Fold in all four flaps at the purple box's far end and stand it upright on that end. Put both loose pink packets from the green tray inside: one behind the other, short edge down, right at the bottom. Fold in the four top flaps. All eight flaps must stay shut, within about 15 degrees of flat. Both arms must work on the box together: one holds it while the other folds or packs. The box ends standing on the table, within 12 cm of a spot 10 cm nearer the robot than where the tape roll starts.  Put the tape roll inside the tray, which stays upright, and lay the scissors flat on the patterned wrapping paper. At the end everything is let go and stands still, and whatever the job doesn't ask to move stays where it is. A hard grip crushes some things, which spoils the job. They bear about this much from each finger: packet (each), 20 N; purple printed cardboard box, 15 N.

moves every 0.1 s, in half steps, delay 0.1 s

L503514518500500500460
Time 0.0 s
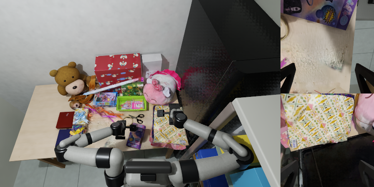C557 R548750364502595531502469595090e598680283 L459790349501600500499500400089e403704296

R501496504 L508528533500500500460
R501496504 L511542547500500500460
R503498503 L518550549497502499480
R503498501 L519552551e526540548
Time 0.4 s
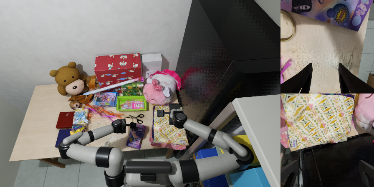C557 R548750364502595531502469595090e598680283 L459795356500600501500501400036e405708301

R503496503 L517532528e518522532
L517530528
L521536544
L517546551
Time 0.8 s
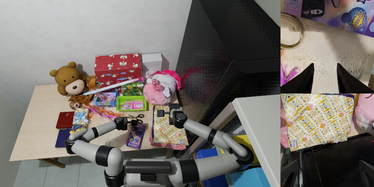C557 R548750364502595531502469595090e598680283 L460803365500600500500500400034e408714308

L517532528
L515528518
L512526521
L511526524
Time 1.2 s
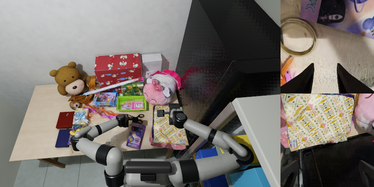C557 R548750364502595531502469595090e598680283 L461809373500600501500501400034e412719313

L514524514498502501500
L511518511
L509516507
L507514506
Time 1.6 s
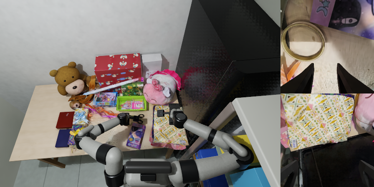C557 R548750364502595531502469595090e598680283 L462812376499600502499502400034e415722315

L506512504
L507512502
L507512502
L506512504
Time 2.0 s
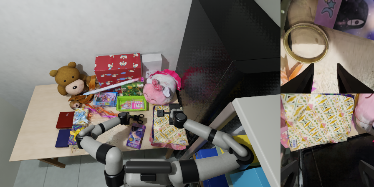C557 R548750364502595531502469595090e598680283 L463814378499600502499502400034e416724316

L507508502
L506506498
L505506496
L505506496
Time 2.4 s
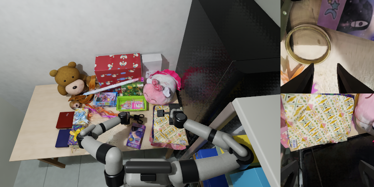C557 R548750364502595531502469595090e598680283 L463814380499600502499502400034e417725317

L504504494
L504504494
L503502497
hold
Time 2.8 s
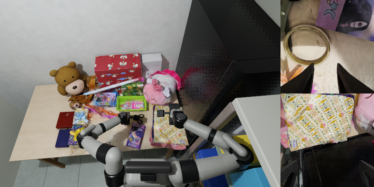C557 R548750364502595531502469595090e598680283 L463815379499600501499501400034e417725317

hold
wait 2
L503520497
L504536494
L504544492
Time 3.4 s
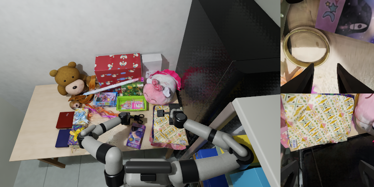C557 R548750364502595531502469595090e598680283 L464817379499600500499500400034e417726317

L500534496
L500526500
L499514503
L499512503
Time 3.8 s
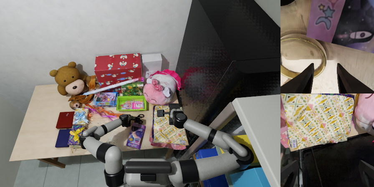C557 R548750364502595531502469595090e598680283 L464823377499600499499499400034e418730317

L499512503
L499516503
L499514503
L497512503
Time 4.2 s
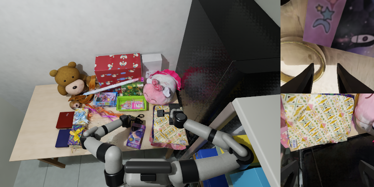C557 R548750364502595531502469595090e598680283 L465826377499600499499499400034e419732317

L497510503
L497512503
L498508505
L500502504
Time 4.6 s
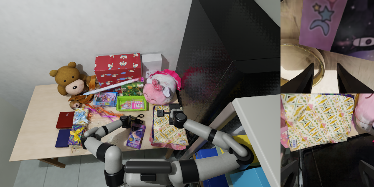C557 R548750364502595531502469595090e598680283 L464828377499600499499499400034e419733317

L498498505502500499495
L498498505503500501495
L498498505503498501490
L498500505503498501490
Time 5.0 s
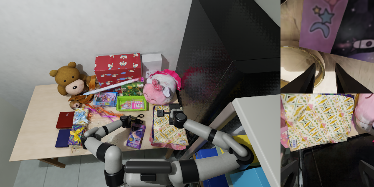C557 R548750364502595531502469595090e598680283 L465828377500600499498499400028e420733317

L498500505502500499490
L498500501502500499490
L496500501500498500491
L499500498500500500493
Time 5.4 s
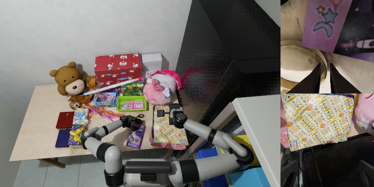C557 R548750364502595531502469595090e598680283 L465828378500600500498500400013e420733318

L502500499500500500495
L499500498500500500495
L499500498500500500495
hold
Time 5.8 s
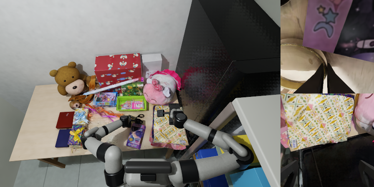C557 R548750364502595531502469595090e598680283 L465828378500600500499500400005e419733317

L502500499500500500505
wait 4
L500476500
L500452500
L498414505
L492388507
L485396540
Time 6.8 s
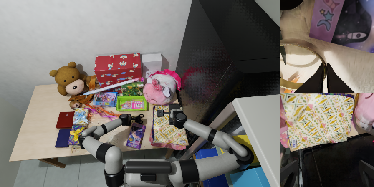C557 R548750364502595531502469595090e598680283 L466817378500600501498501400005e418728317

L476416569
L470456580
L480482573
L489498568
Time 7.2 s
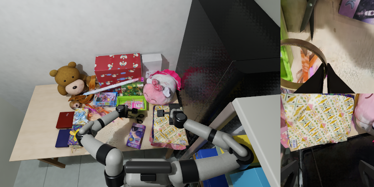C557 R548750364502595531502469595090e598680283 L460803390499600501500501400005e418720319

L495500543
L491500546
L487500558
L482500566
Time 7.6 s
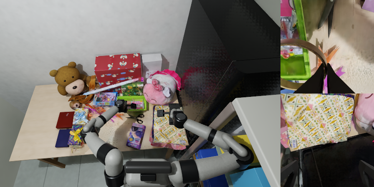C557 R548750364502595531502469595090e598680283 L458803399500600501499501400005e422721323

L492502541
L503514526
L503520525
L499522522
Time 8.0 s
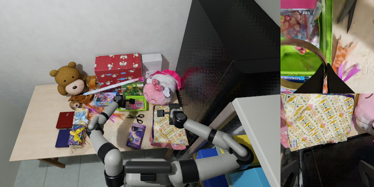C557 R548750364502595531502469595090e598680283 L454804411499600502499502400005e429724328

L501520515
L504516511
L503512509
L502510506
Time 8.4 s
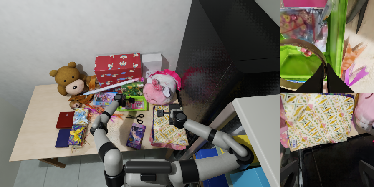C557 R548750364502595531502469595090e598680283 L454807415499600502500502400005e434726331

L502510506
L502510506
L501510504
L501510504
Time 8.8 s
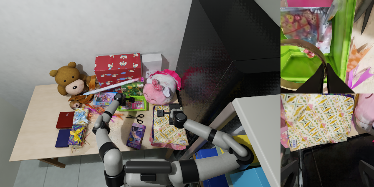C557 R548750364502595531502469595090e598680283 L454809417499600502500502400005e437727332

L501508502
L501504497
L502502495
L500502496
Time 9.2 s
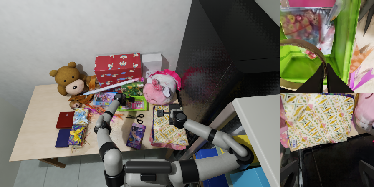C557 R548750364502595531502469595090e598680283 L454809418499600502500502400005e439728333

L500502496
L500502496
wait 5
L499520498500500500490
L499536498
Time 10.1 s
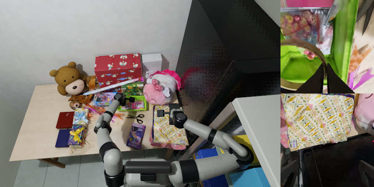C557 R548750364502595531502469595090e598680283 L454810418499600501499501400005e439728333

L503544497
L506536500
L506524504
L506512504
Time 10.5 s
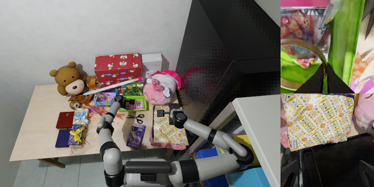C557 R548750364502595531502469595090e598680283 L453817416499600499499499400005e442731333

L503510503
L502510506
L502512506
L503512503
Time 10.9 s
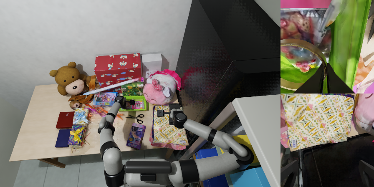C557 R548750364502595531502469595090e598680283 L454819417499600500499500400005e443732333

L503512503
L501512504
L501510504
L501506504502500499514
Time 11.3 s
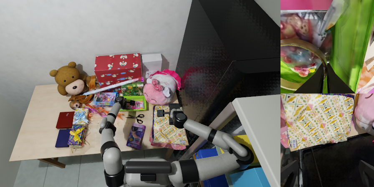C557 R548750364502595531502469595090e598680283 L454821417499600500499500400005e445733334

L501502502502500499512
L501502502502500499509
hold
L502500506
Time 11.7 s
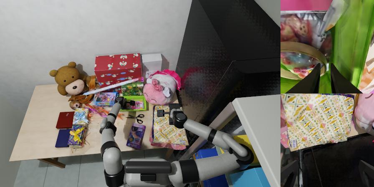C557 R548750364502595531502469595090e598680283 L454822417499600500498500400015e445734334

hold
hold
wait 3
L500478500
L500458500
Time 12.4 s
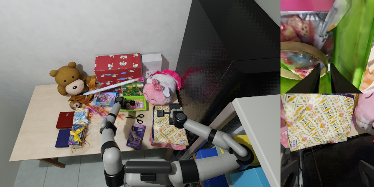C557 R548750364502595531502469595090e598680283 L454822417500600500498500400015e444733334

L502422499
L494392502
L515418488504506499511
L535458468505512496511
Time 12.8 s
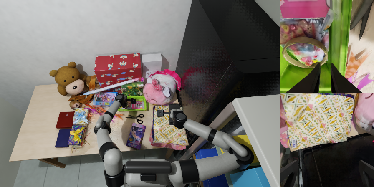C557 R548750364502595531502469595090e598680283 L457808416501600502497502400017e437728332

L539492456500512496507
L540502457502512495500
L542504457505512496500
L545504455503512497500
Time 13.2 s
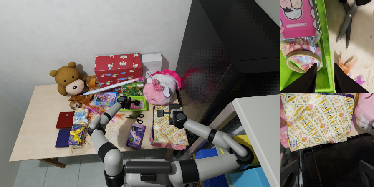C557 R548750364502595531502469595090e598680283 L467805409504600505487505401025e430725328

L549508454502512495500
L550506456504512492500
L545506455502512495500
L546510453502512495500
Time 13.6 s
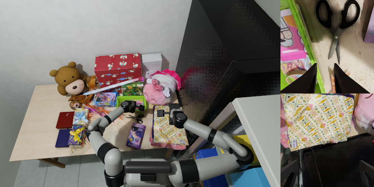C557 R548750364502595531502469595090e598680283 L478806400508599507477509403025e427726326

L547510455502514495500
L544510458502512495500
L524506474501506497500
L512516487
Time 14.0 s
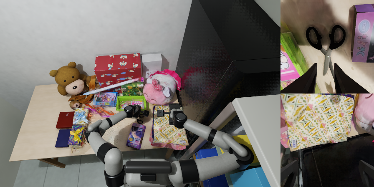C557 R548750364502595531502469595090e598680283 L487808392513599509468512406025e426727324

L504526494
L505532492500500500500
L505528492
L507520495
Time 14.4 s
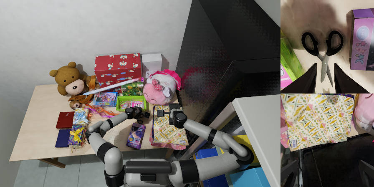C557 R548750364502595531502469595090e598680283 L488812391513599509468513406025e426729324

L506516498
L505514496500502500500
L503514497
L501512497
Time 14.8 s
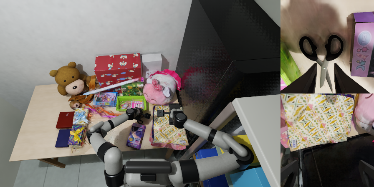C557 R548750364502595531502469595090e598680283 L489815391513599509468513406025e427731324

L503512497
L503510497
L501508497
L499504498
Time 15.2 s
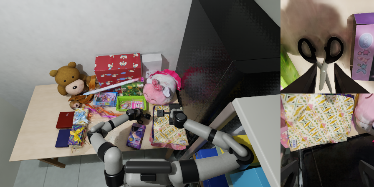C557 R548750364502595531502469595090e598680283 L490817390514599509468513406025e428732325

hold
hold
L509524497500504500500
L518546496
L516552492
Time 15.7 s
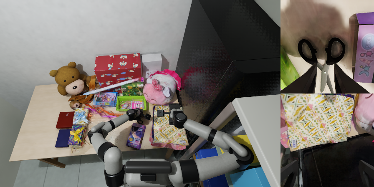C557 R548750364502595531502469595090e598680283 L491819391513599509467513407025e429733325

L512542491
L504524499
L500514500
L500506500
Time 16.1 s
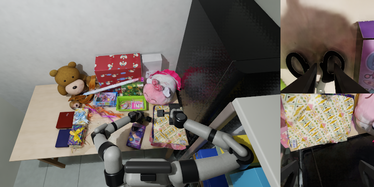C557 R548750364502595531502469595090e598680283 L492827390513599508466512407025e432738325

hold
L501500502500500500475
L501500502500500500475
L500500500500500500488
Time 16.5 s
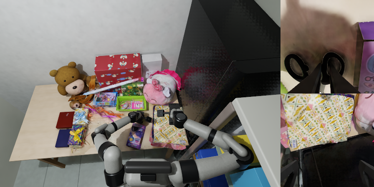C557 R548750364502595531502469595090e598680283 L492828389513599508466512407009e432738325

L498500501500500500495
L498500501500500500495
L500500500500500500495
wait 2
L497490499
L499480498
L504456499
